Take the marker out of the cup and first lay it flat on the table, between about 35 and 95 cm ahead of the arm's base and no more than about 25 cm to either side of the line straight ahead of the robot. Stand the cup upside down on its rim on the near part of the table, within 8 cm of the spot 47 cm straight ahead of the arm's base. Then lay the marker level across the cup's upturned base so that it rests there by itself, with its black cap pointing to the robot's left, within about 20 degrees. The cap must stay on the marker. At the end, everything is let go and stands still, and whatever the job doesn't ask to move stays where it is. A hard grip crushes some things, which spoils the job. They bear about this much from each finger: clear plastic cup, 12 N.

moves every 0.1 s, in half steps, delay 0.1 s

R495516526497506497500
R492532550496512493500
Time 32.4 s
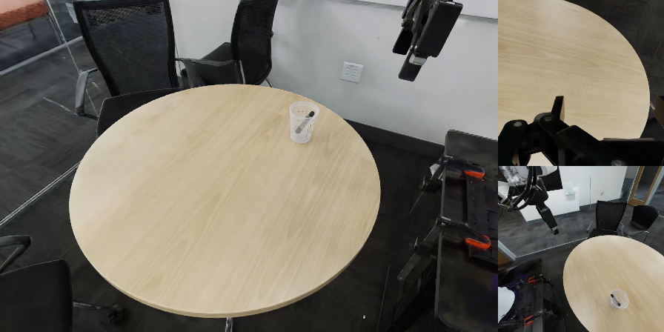C545 R557558358489599499474496403089e677465331

R486546574494518492500
R484538567496516493500
R477538574496516493500
R473536579497516492500
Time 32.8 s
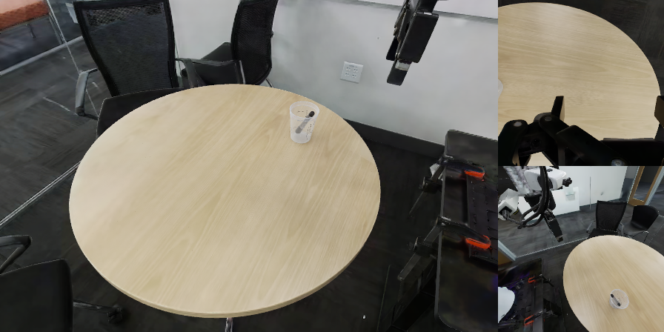C545 R557565365492600496468494406089e672464333

R472540589495518490500
R476530573497514492500
R474534577497516492500
R473536582497516492500
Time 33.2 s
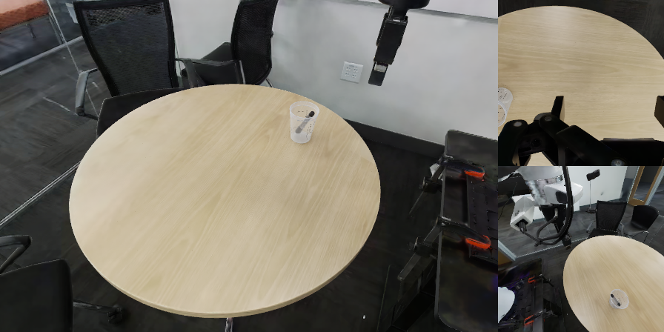C545 R556570373496600494460493408089e663462336

R472542592495518490500
R476532576498516493500
R474536577497516492500
R472538580497516492500
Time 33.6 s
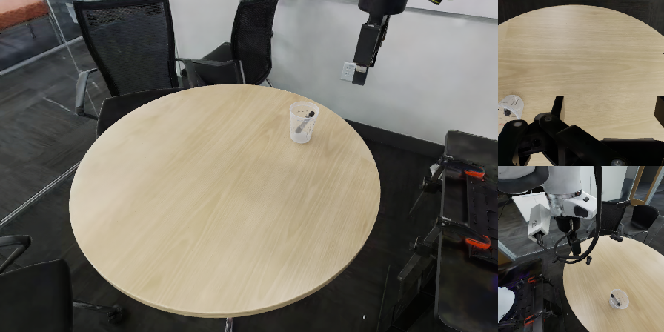C545 R554576384500600491452492412089e652462342

R472542589495520490500
R476534573497516492500
R476536576497518492500
R474538577495520490500
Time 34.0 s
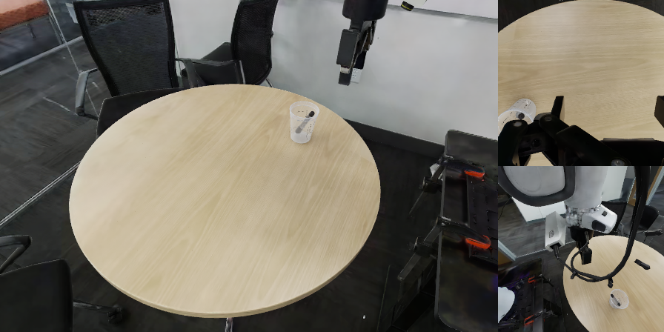C545 R552582393503599489446492416089e642463347

R472542586494522489500
R477532569494518492500
R477536569493518490500
R477538572491520489500
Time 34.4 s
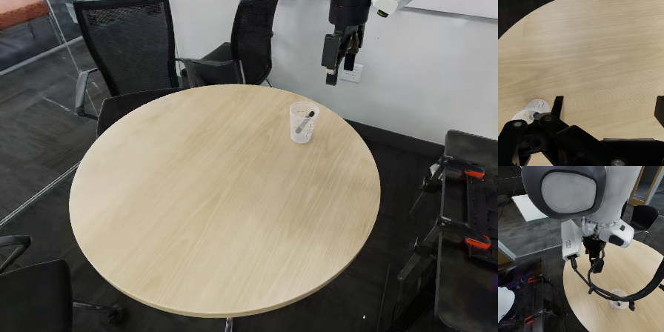C545 R550589404506599488439494421089e633466354

R476540579490522488500
R480530563491518492500
R478534567491518492500
R477536572490520490500
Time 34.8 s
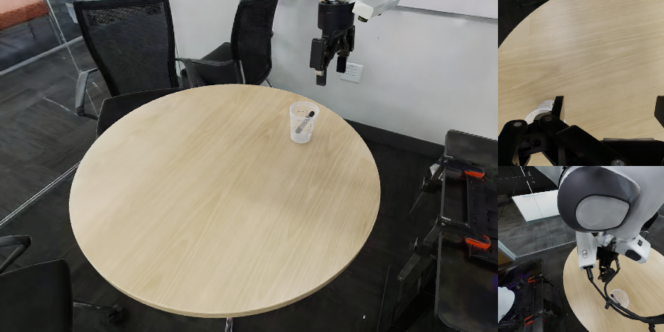C545 R548595413509598484433494426089e624471360

R475540580490522488500
R478530564491518492500
R477536569491518492500
R476538570490520490500
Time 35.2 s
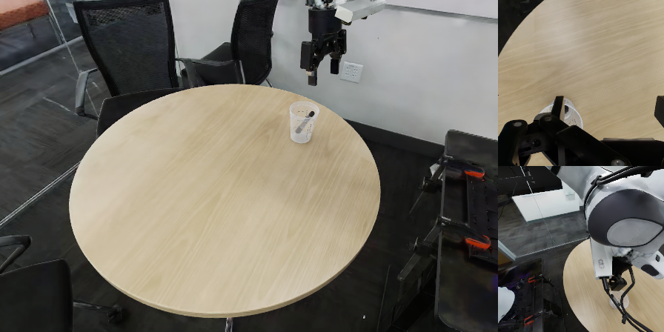C545 R547600422511597481428495431089e618476366

R475542580490524488500
R477532566493518490500
R476536570493518490500
R474538572490520490500
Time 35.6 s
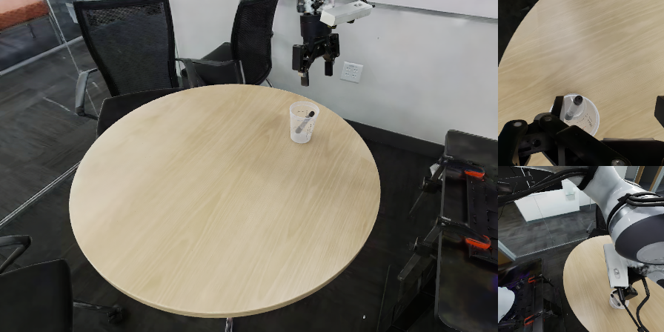C545 R545607432514596477421497438089e610485374

R474538577490522490500
R477532569491518492500
R478530562493516493500
R478526553493516493500
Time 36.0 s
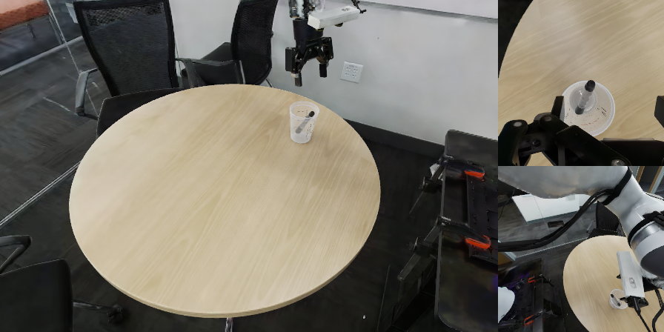C545 R543612441516595472417498445089e605494381

R478520547494514495500
R482516543494514495500
R483512539496512496500
R486508533496510496500
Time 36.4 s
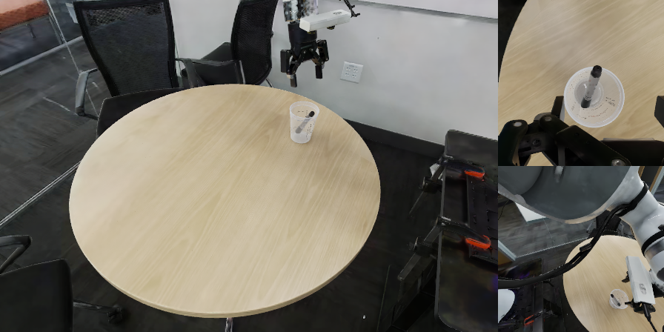C545 R541616447517594470414499449089e602502386

R487506529496510496500
R488504524496508496500
R488504524497508497500
R488506524497508497500
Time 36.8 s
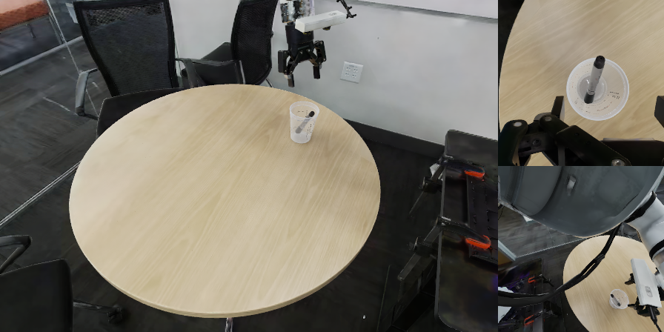C545 R540618450518593469413500451089e601507388

R491502519497508497500
R493498513496508499500
R493496510497506500500
R496494507
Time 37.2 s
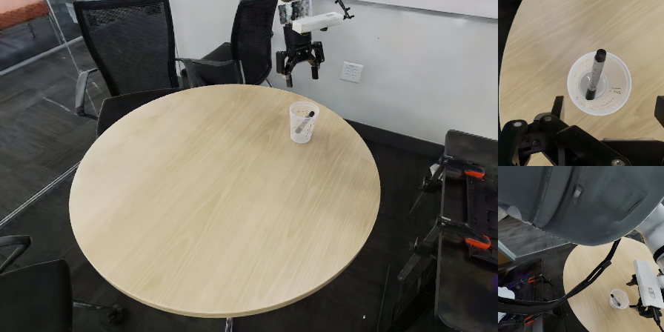C545 R540620452518593468412501452089e600511390

R496492507
R497492506
R497494506
R499498504
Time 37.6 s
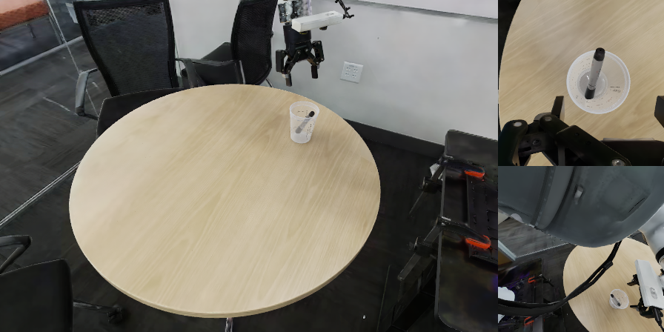C545 R539619452518593467411500453089e600511390

hold
hold
hold
hold
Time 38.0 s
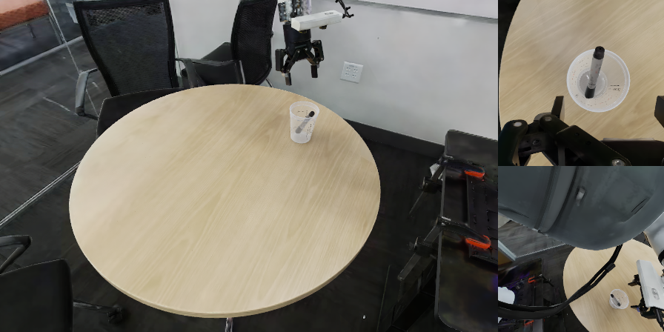C545 R539619453517593467411500454089e600512391

hold
hold
R507516496500510500460
R515536492500520500460
R519562482500518500460
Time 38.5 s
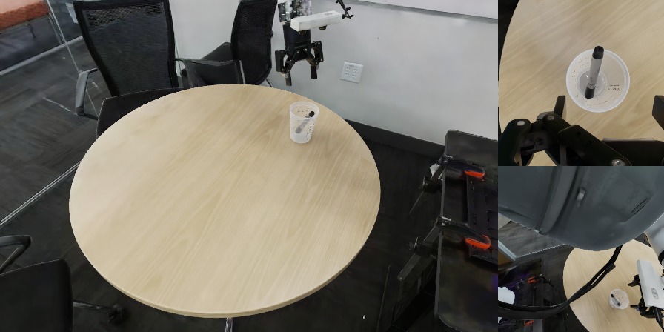C545 R539620452517592466410500456081e600513391

R522582477501512501460
R519590471503506500464
R516584468503502500473
R509564470504500501483
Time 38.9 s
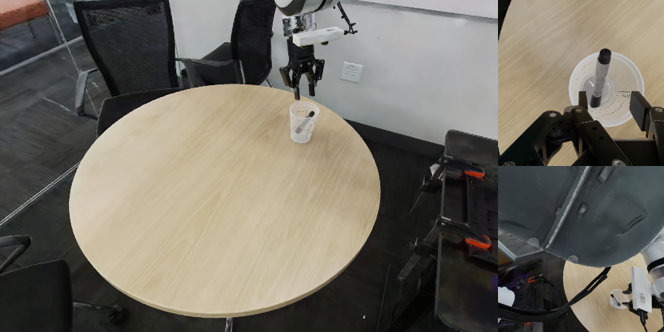C545 R542630450516592464407501462043e599514391

R503552473503500503493
R502540474
R502534477
R501528482
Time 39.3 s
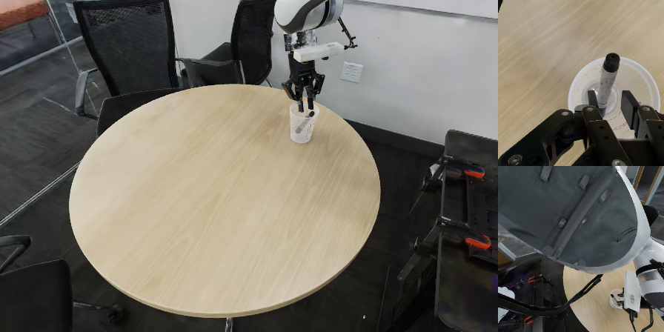C545 R543638447516592464407501463030e598516391

R501526482
R499524483
R499524483
R499522483
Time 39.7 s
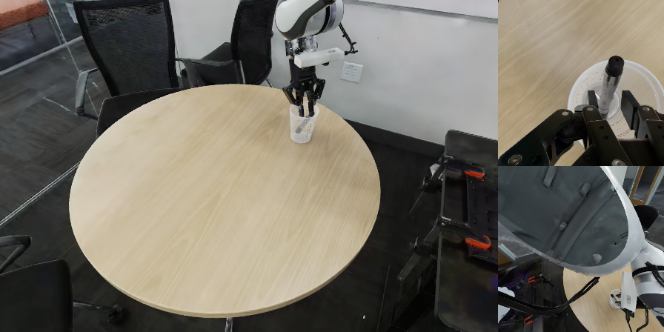C545 R544641446516592463407501463030e598517391

R499522483
R498522485
R499516486
R498512487
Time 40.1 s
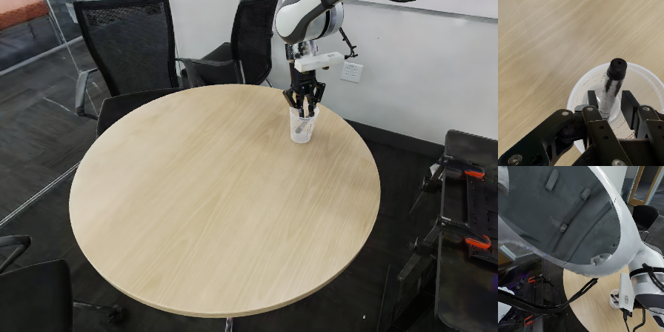C545 R544644445516592463407502463030e598517391

R497508489
R497506489504498504500
R497506489504498504500
R497506489
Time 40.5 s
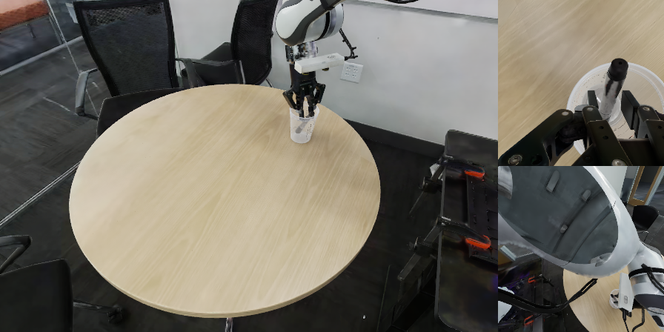C545 R544644445516592464407501464030e598518391

R500502489
R501496490
R504494493
R505494494
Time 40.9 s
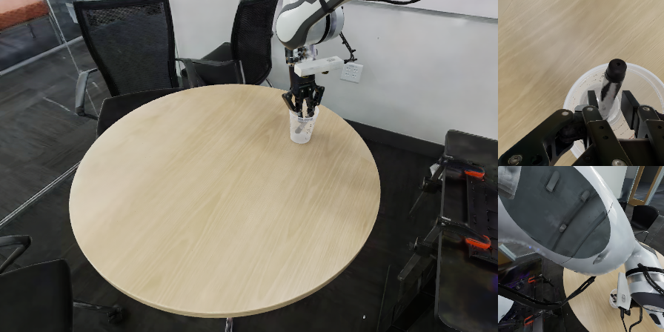C545 R544646444515593465407501463030e598517391

R504494498
R501494501
R500496503
hold
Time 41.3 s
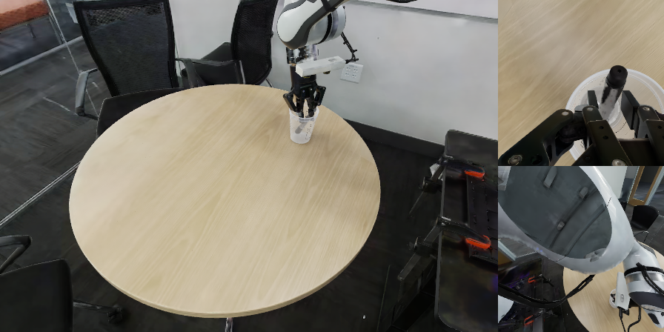C545 R544645443514593465407501463030e598515390

hold
hold
hold
R500502503499498499470
R500502503499498499470
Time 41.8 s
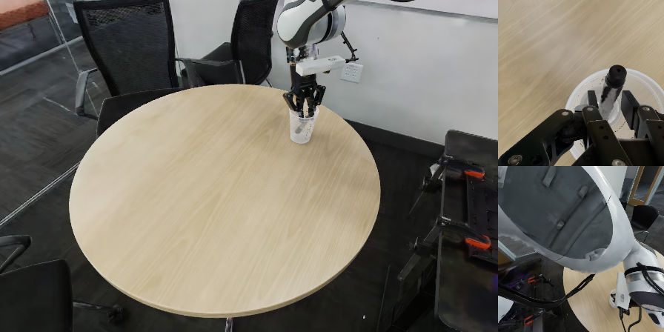C545 R544645444514593465407500463029e598515390

R500502503499500499473
R500502503499500499483
R500502503499500499485
R500502503499500499485
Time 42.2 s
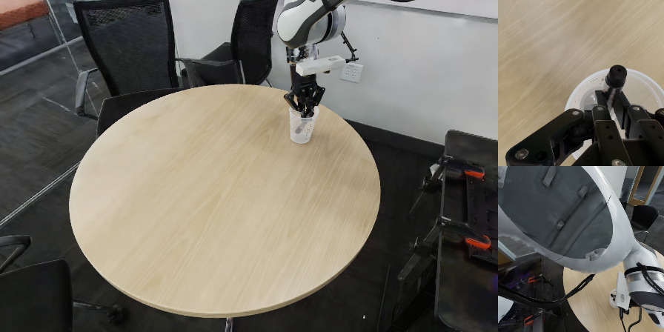C545 R544645444514593465407500462015e598515390

R500502503499500499485
hold
hold
R499502504
R500502503
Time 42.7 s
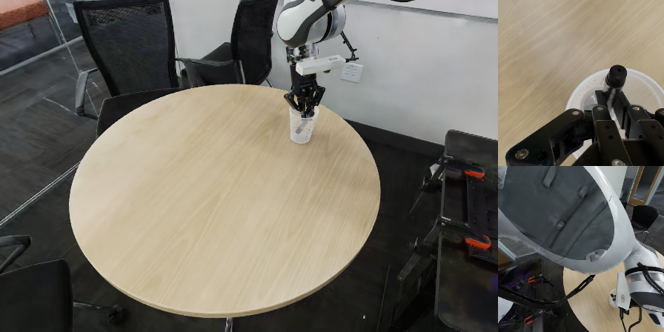C545 R544645444515592465407500463015e598515390

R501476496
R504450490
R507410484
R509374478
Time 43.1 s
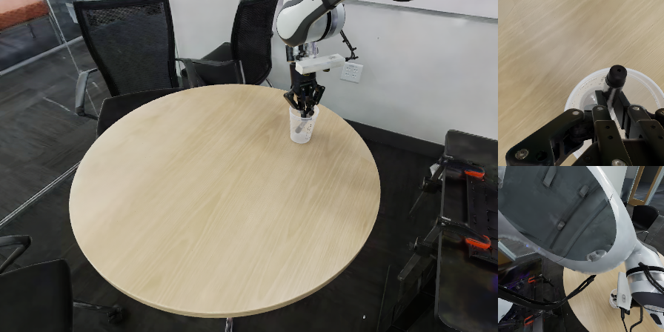C545 R544643444515592465407500462014e598514390

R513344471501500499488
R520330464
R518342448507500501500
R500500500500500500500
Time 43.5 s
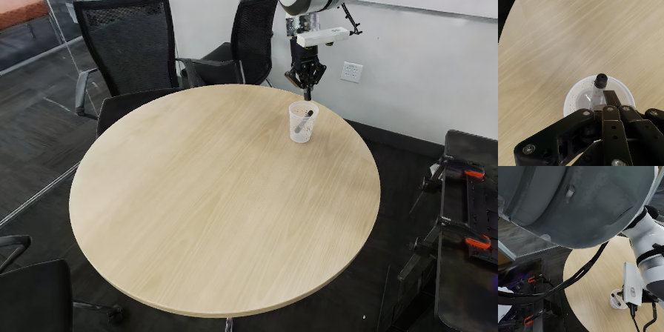C545 R543626444515592464408499461000e601506388

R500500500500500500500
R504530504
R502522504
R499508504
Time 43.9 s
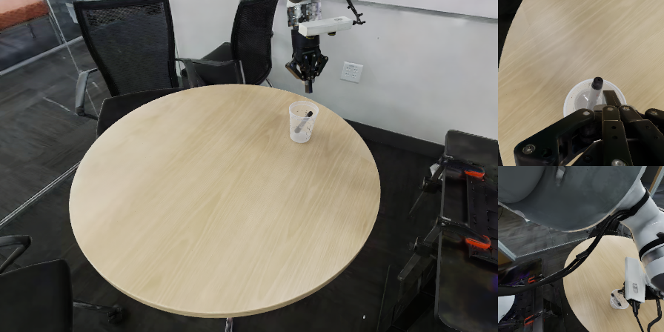C545 R543620443514593465408499461000e603502386

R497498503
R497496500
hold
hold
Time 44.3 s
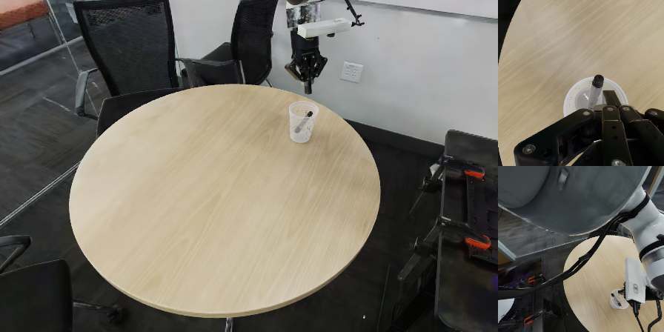C545 R542620444514593465408499460000e602503386

hold
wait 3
R498498496
hold
hold
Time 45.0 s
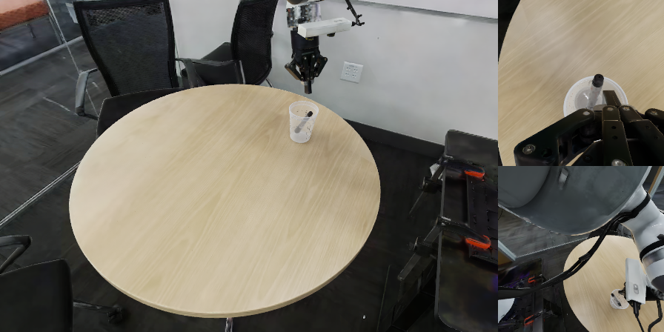C545 R542620444514593465408499461000e602503386

hold
hold
hold
hold
R502524504500502500530
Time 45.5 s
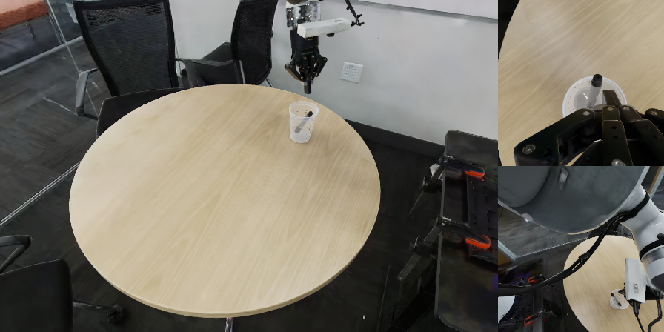C545 R542620444514593465408499461000e602503386

R500548508500504500530
R499570513501504499527
R495588520501506499518
R491596527503506500509
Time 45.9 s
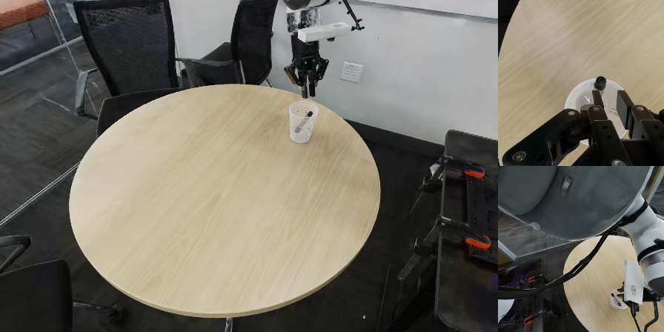C545 R543624443515592464408500462026e601505387

R487592532503508500500
R484570532504506501500
R485558525504506501500
R485548516503504503500
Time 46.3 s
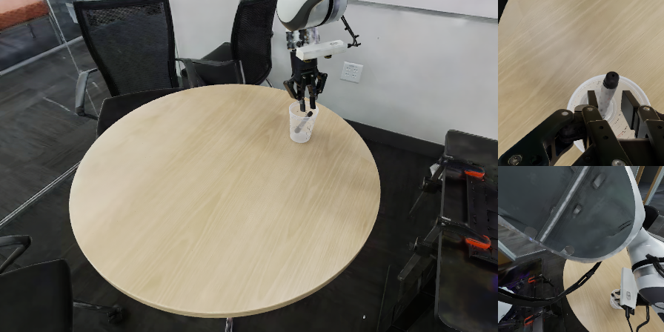C545 R544636444516592464407501463031e599511389

R488544510503504503500
R486538509503504503500
R488536508
R486534506
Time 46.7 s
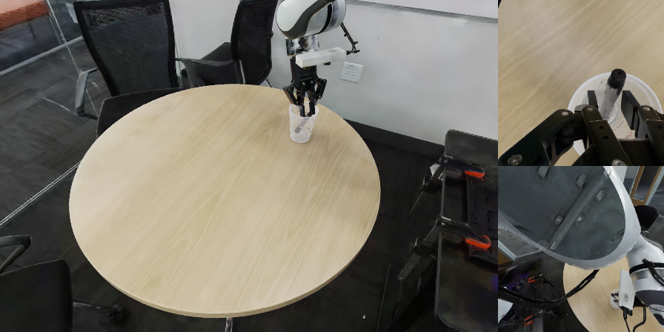C545 R544640444516592464407501463031e598514390

R486534503
R486530503
R485530502
R486530501
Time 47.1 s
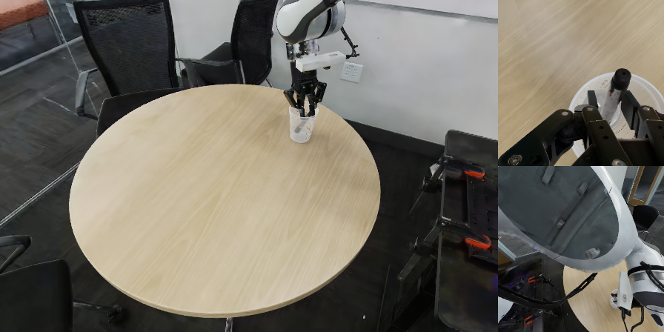C545 R545643444516592464407502464031e598515390

R485526502
R485522502
R486518503
R486516503
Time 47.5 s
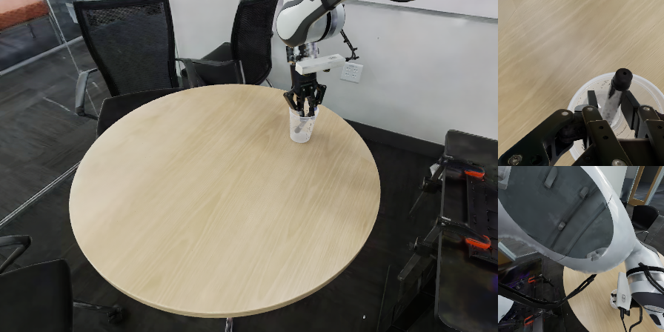C545 R545644444516592464407502464031e598516390

R486514503
R486514503
R489514503
R492510503
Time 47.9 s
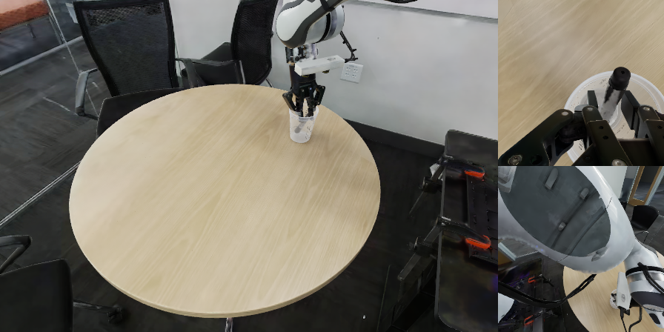C545 R544645444515592465407501463031e597516390

R496506504
R497502506
R499502504
R500502503
